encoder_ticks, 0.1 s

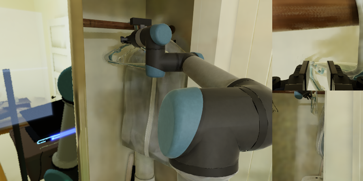R joints -216 -76 66 -167 -68 -1, 718 -236 978, 97 -23 -5, -23 -97 0, 21. Camera 27 331 946, 72 -65 -24, -67 -74 0
-406,1180,2801,153,1278,2036,21

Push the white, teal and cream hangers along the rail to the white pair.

-424,1197,2778,158,1278,2036,21
